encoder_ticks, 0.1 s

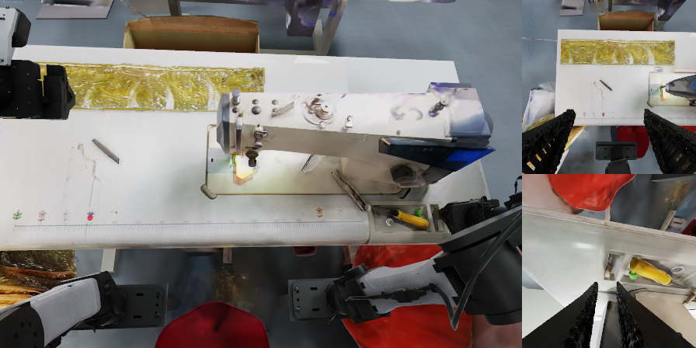R joints -68 97 57 -41 -19 106, 171 -497 34, 35 0 -94, -12 99 -4, 28. L joints 12 78 98 -83 6 10, 279 273 302, 46 -1 -89, 0 -100 1, 94. Camera -2 -2 723, 36 -9 -93, -4 -100 9
1279,3156,2693,1582,1827,3253,28,2186,2931,3162,1100,2119,2164,94

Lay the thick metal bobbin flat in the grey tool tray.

1289,3179,2684,1606,1829,3295,28,2186,2931,3162,1100,2119,2164,94
